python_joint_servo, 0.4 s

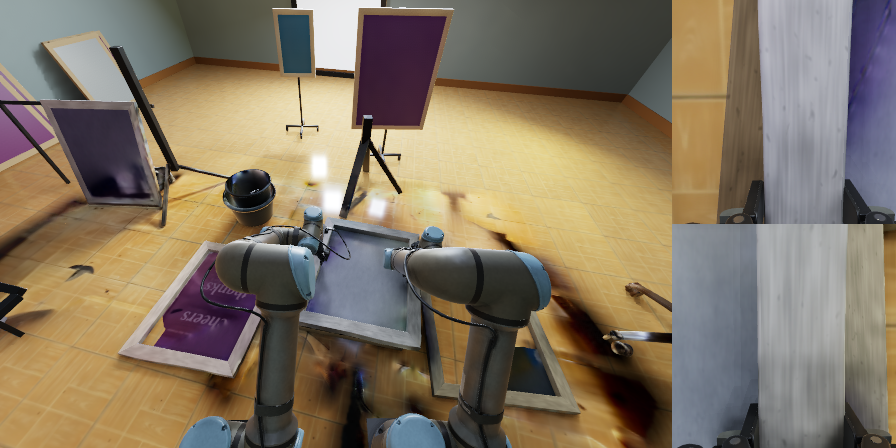R joints -95 -127 -102 -43 91 6, 591 -420 119, 0 0 -100, -20 -98 0, 51. L joints -96 -136 -82 -52 91 7, 695 27 126, 1 -1 -100, -23 -97 1, 51. Camera -59 -42 1145, 70 -2 -71, -1 -100 2
right.servo_j([-1.663, -2.208, -1.784, -0.742, 1.583, 0.107])
right.gripper.move(0.051)
left.servo_j([-1.670, -2.380, -1.434, -0.913, 1.583, 0.130])
left.gripper.move(0.051)

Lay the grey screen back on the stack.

right.servo_j([-1.634, -2.216, -1.778, -0.741, 1.593, 0.146])
right.gripper.move(0.011)
left.servo_j([-1.642, -2.395, -1.422, -0.917, 1.587, 0.160])
left.gripper.move(0.011)
